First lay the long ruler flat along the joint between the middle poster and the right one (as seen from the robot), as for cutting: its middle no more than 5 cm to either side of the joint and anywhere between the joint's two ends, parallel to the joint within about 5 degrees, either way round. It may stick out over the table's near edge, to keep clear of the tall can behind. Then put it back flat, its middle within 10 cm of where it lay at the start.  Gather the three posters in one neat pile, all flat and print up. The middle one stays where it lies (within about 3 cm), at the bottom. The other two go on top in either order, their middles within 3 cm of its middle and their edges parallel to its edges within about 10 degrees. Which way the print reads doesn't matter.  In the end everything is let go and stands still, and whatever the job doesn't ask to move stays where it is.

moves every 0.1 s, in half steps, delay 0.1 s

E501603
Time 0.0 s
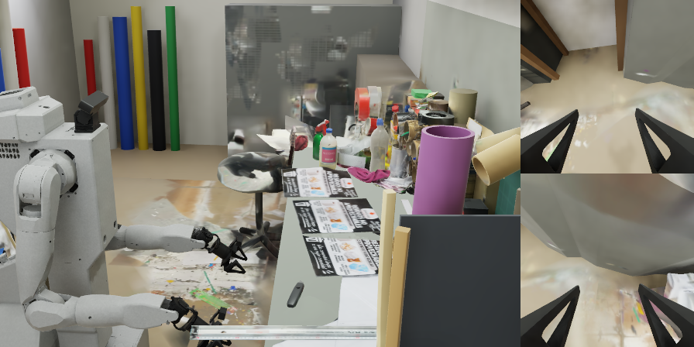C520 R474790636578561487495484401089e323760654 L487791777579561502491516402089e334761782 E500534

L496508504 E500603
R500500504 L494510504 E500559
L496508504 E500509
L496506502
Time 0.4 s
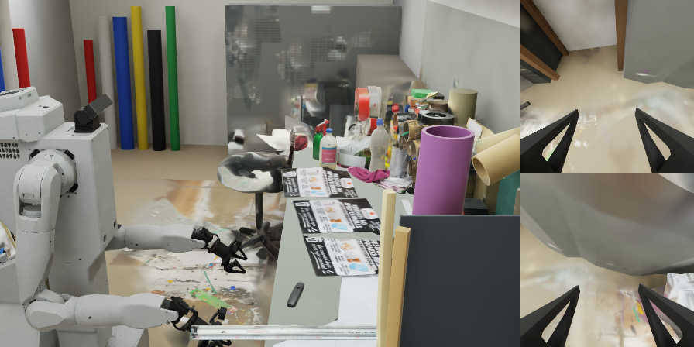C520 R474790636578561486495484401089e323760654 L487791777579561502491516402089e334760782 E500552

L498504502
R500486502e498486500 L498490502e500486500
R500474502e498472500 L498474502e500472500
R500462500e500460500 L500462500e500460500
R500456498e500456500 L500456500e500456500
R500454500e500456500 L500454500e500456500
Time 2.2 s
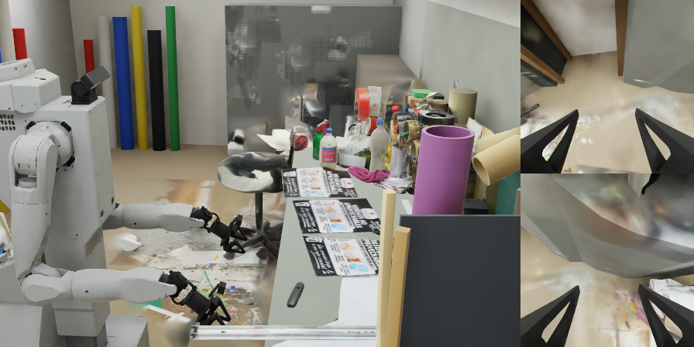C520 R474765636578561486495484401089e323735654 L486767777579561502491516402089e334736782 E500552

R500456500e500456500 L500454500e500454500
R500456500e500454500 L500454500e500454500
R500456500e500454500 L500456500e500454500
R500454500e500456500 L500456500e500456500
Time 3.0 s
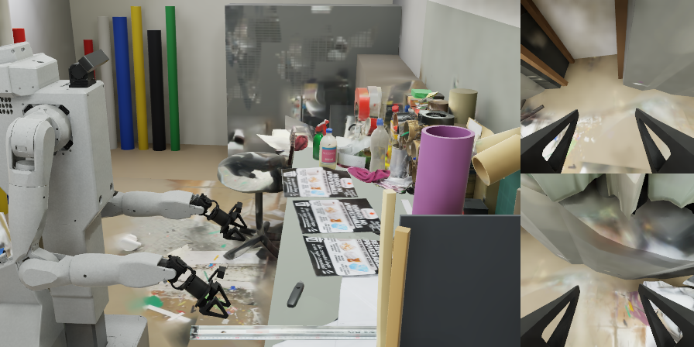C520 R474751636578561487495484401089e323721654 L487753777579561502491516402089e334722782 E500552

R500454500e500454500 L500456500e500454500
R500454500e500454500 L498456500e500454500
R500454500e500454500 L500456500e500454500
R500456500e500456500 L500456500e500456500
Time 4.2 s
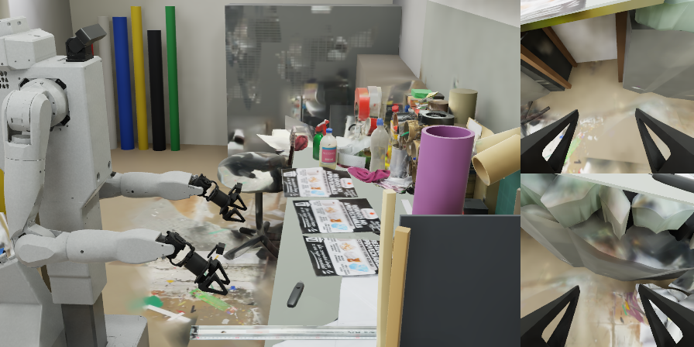C520 R474730636578561487495484401089e323700654 L486732777579561502491516402089e334701782 E500552

R500456500e500456500 L500454500e500456500
R500456500e500456500 L500454500e500456500
R500454500e500456500 L500456500e500456500
R500454498e500456500 L500456500e500456500
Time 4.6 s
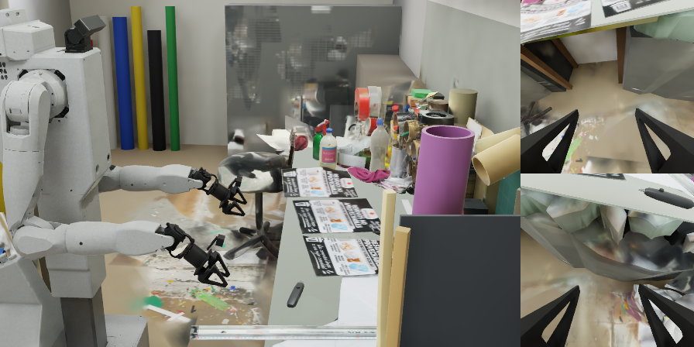C520 R474723636578561487495484401089e323693654 L486725777579561502491516402089e334694782 E500552

R500456498e500456500 L500456500e500456500
R500456500e500454500 L500456500e500454500
R500454502e500454500 L500456500e500454500
R500454500e500454500 L500454500e500454500
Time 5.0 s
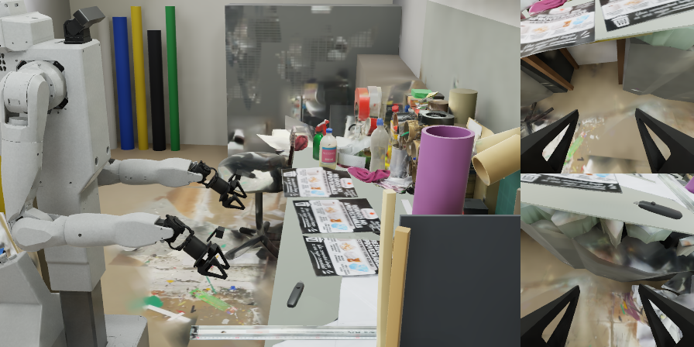C520 R474716636578561487495484401089e323686654 L486718777579561502491516402089e334687782 E500552

R500454500e500456500 L500454500e500456500
R500456500e500456500 L500454500e500456500
R500456500e500456500 L500456502e500456500
R500456498e500456500 L500456500e500456500
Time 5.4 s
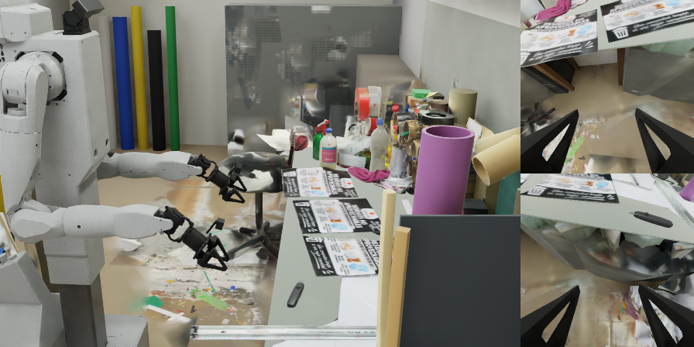C520 R474709636578561487495484401089e323679654 L486711777579561502491516402089e334680782 E500552

R500456500e500456500 L500454500e500456500
R500456500e500456500 L502454500e500454500
R500454500e500454500 L500454500e500454500
R500454500e500454500 L500456500e500454500
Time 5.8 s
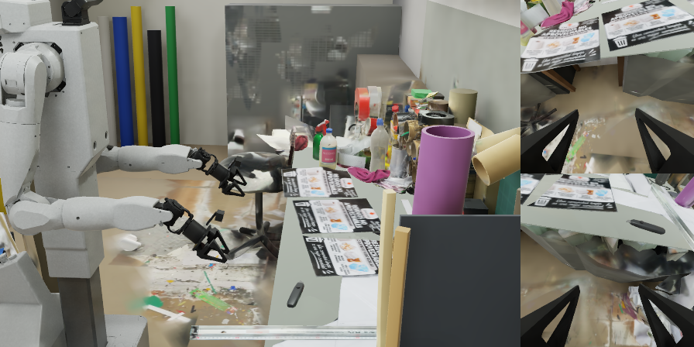C520 R474702636578561487495484401089e323673654 L486704777579561502491516402089e334673782 E500552

R500454500e500456500 L500456500e500456500
R500456498e500456500 L500456500e500456500
R500456500e500456500 L500454500e500456500
R500456500e500456500 L500454500e500456500
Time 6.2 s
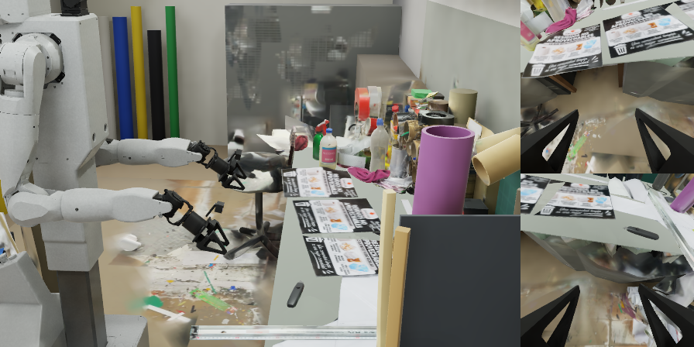C520 R474695636578561487495484401089e323666654 L486697777579561502491516402089e334666782 E500552

R500468500e500468500 L502468500e502466500
R500482500e500480500 L500482500e500480500
R498492498e500490500 L500492500e500490500
R498496498e500494500 Le500494500
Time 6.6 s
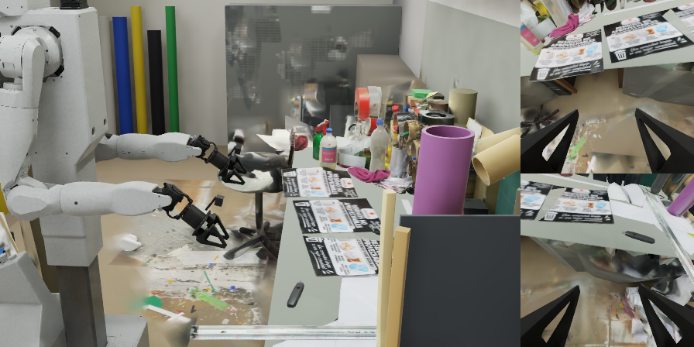C520 R474691636578561487495484401089e323661654 L487692777579561502491516402089e334662782 E500552

Re500494500 Le500494500
Re500494500 Le500494500
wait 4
B505500501
B510500501
B515500500
B518500500
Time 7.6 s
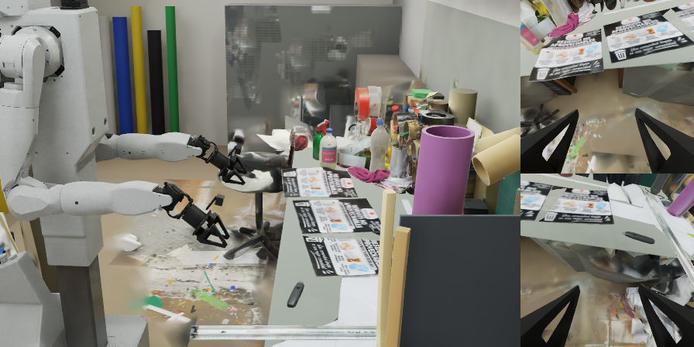C520 R475691636578561487495484401089e324661654 L487692777579561502491515402089e335661782 E500552

B520500500
B520500500
B520500500
B520500500
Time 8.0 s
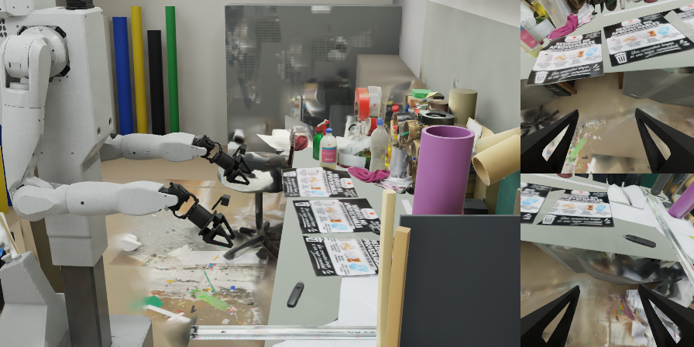C520 R479691635578561487495484401089e329661654 L492692777579561502491515402089e339661782 E500552

B520500500
B520500500
B520500500
B520500500
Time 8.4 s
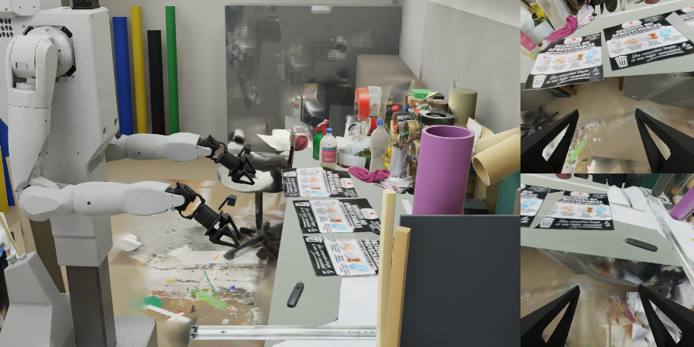C520 R484691635578561487495484401089e334661654 L497692776579561502491515402089e344661782 E500552

B520500500
B520500500
B520500500
B520500500
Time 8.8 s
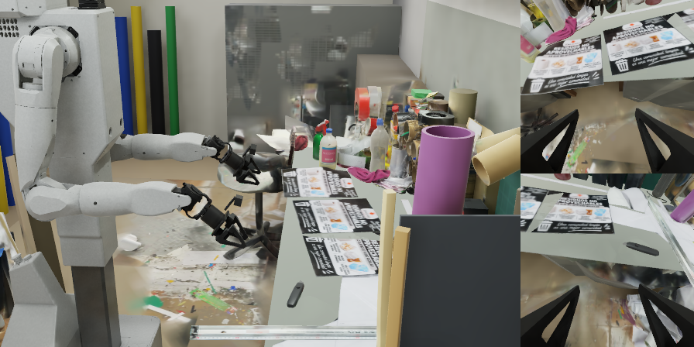C520 R489691635578561487495484401089e338661653 L501692776579561502491516402089e349661781 E500552

B520500500
B520500500
B520500500
B520500500
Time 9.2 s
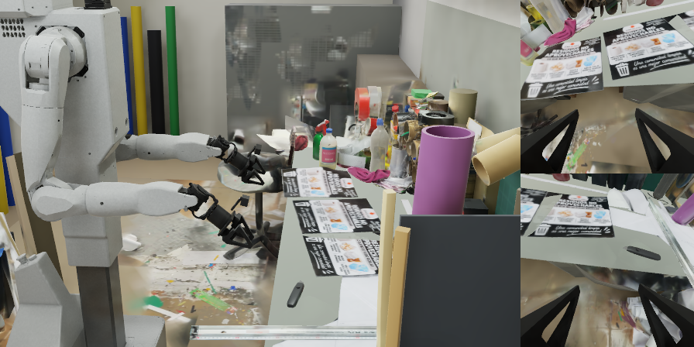C520 R494691634578561487495484401089e343661653 L506692776579561502491516402089e354661781 E500552

B520500500
B520500500
B520500500
B520500500
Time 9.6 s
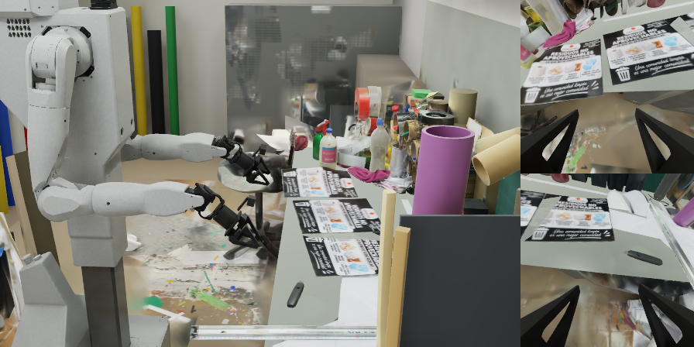C520 R499691634578561487495484401089e348661653 L511692775579561502491516402089e359661781 E500552

B520500500
B520500500
B520500500
B520500500
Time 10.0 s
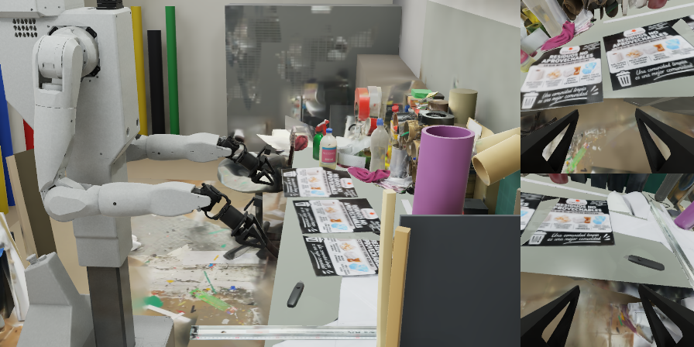C520 R504691633578561487495484401089e353661652 L516692775579561502491516402089e364661780 E500552

B519500500
B519499500
B519499500
B520500500
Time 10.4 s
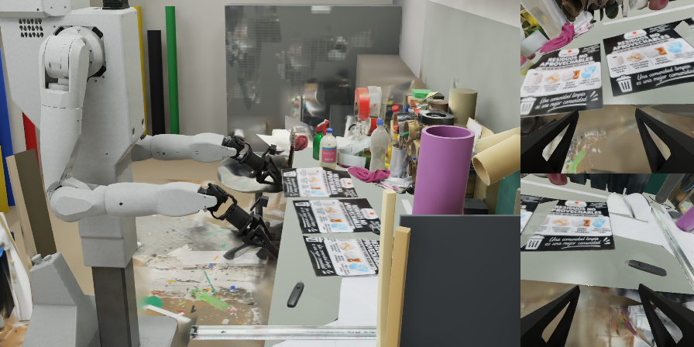C520 R508691633578561487495484401089e358661652 L521692774579561502491516402089e368661780 E500552

B520500500
B520499500
B520499500
B520499500
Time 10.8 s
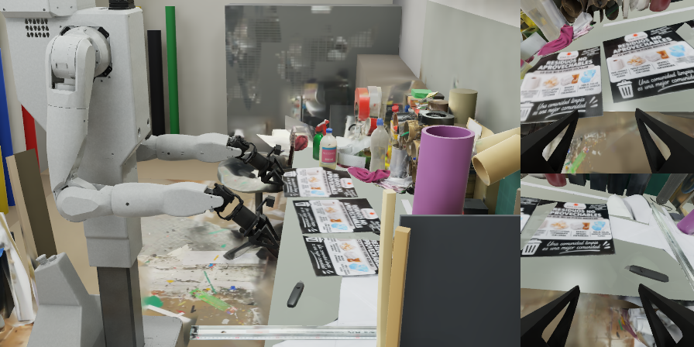C520 R513691633578561487495484401089e362661651 L525692774579561502491516402089e373661780 E500552

B520499500
B520499500
B520499500
B520499500
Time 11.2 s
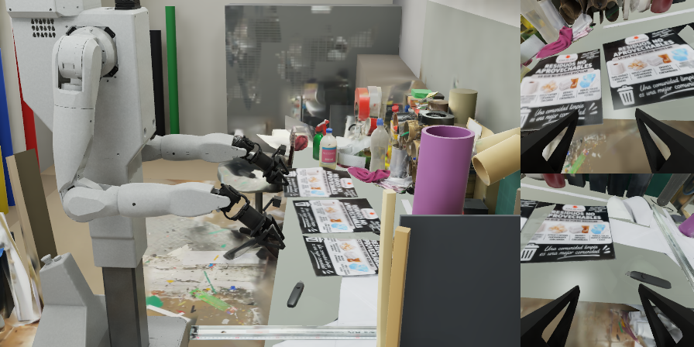C520 R518691632578561487495484401089e367661651 L530692774579561502491516402089e378661779 E500552

B520499500
B520499500
B520499500
B520499500
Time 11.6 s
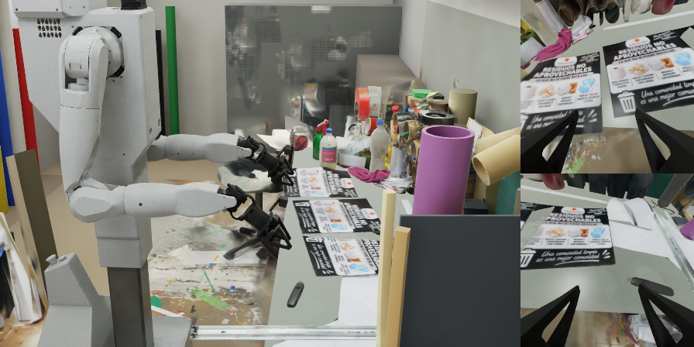C520 R523691632578561487495484401089e372661651 L535692773579561502491516402089e383661779 E500552

B520499500
B520499500
B520499500
B520499500
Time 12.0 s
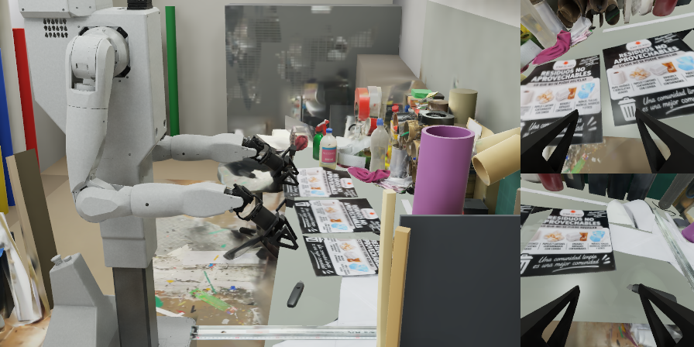C520 R528691632578561487495484401089e377661650 L540692773579561502491516402089e388661778 E500552

B520499500
B520499500
B520499500
B520499500
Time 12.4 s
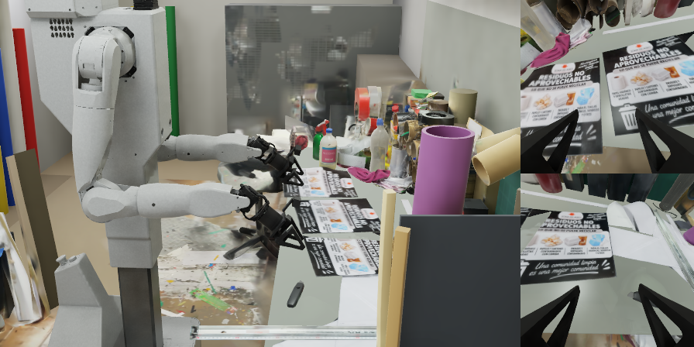C520 R532691631578561487495484401089e382661650 L545692773579561502491516402089e392661778 E500552

B520499500
B520499500
B520499500
B520499500
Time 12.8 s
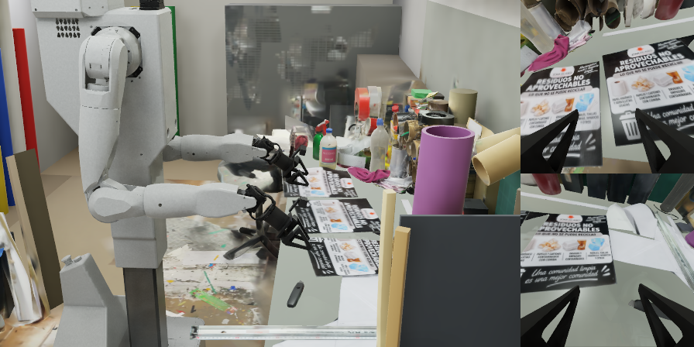C520 R537691631578561487495484401089e386661650 L550692772579561502491516402089e397661778 E500552

B520499500
B519499500
B519499500
B519499500
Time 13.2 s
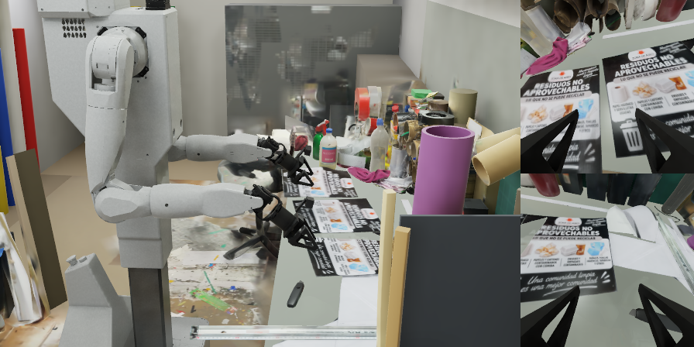C520 R542691631578561487495484401089e391661649 L554692772579561502491516402089e402661777 E500552

B520499500
B520499500
B520499500
B520499500
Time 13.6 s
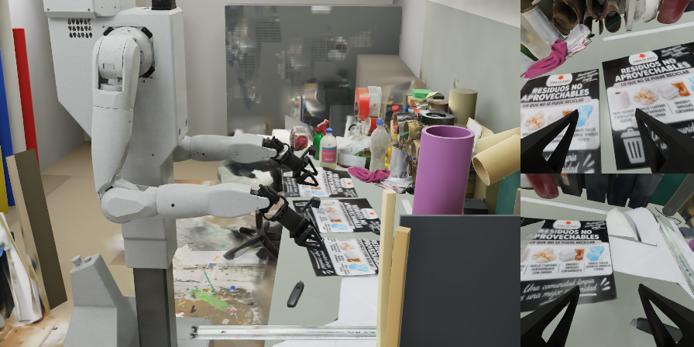C520 R547691630578561487495484401089e396661649 L559692771579561502491516402089e407661777 E500552

B520499500
B520499500
B520499500
B520499500
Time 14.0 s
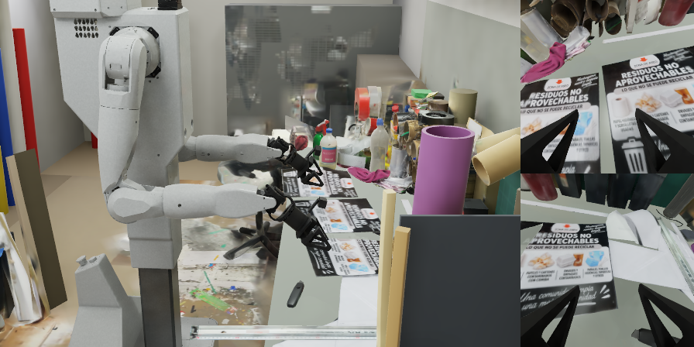C520 R551691630578561487495484401089e401661648 L564692771579561502491516402089e411661777 E500552

B520499500
B520499500
B520499500
B520499500
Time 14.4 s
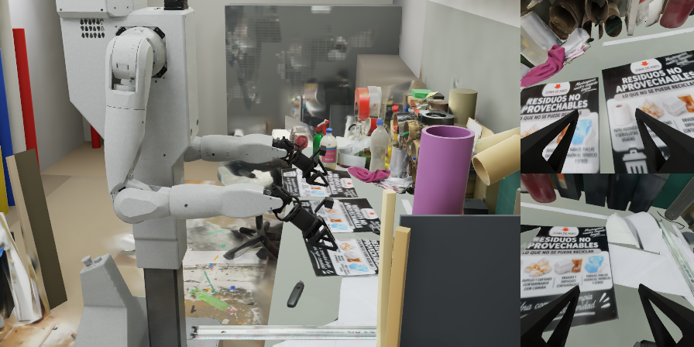C520 R556691629578561487495484401089e406661648 L569692771579561502491516402089e416661776 E500552

B520499500
B520499500
B520499500
B520499500
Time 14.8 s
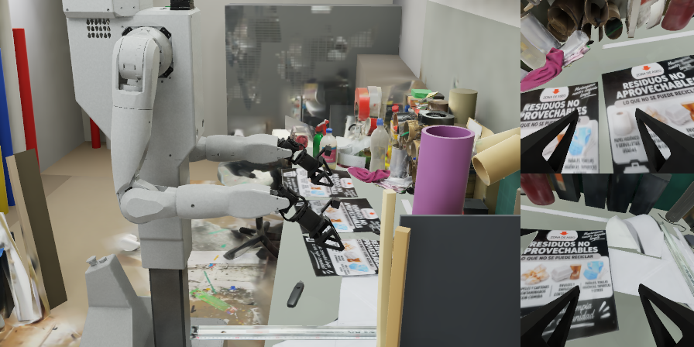C520 R561691629578561487495484401089e410661648 L573692770579561502491516402089e421661776 E500552

B520499500
B520499500
B520499500
B520499500
